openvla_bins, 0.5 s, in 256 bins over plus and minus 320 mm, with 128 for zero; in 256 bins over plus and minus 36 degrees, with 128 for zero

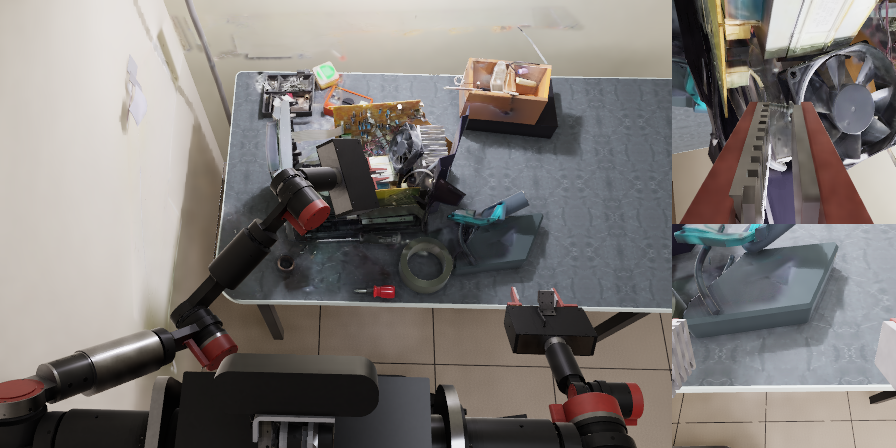R 389 140 1218, 5 -45 89, 100 2 -4, 70. L 92 -100 1256, 60 -11 79, -27 -96 8, 8. Camera 1383, -1 -38 -92

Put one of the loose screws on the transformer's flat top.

128 128 128 128 128 128 255 128 116 150 129 128 126 12
